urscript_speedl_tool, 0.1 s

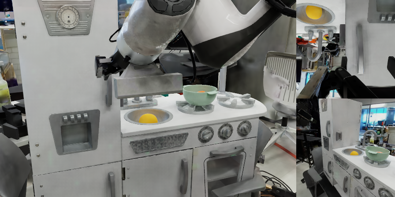R -69 172 750, -30 53 79, -93 0 -36, 66. Camera 376, 0 30 96, 100 0 0

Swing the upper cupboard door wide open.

speedl(in_tool([-0.029, -0.006, 0.121, 0.01, 0.03, -0.02]), a=5)
rq_move(109)
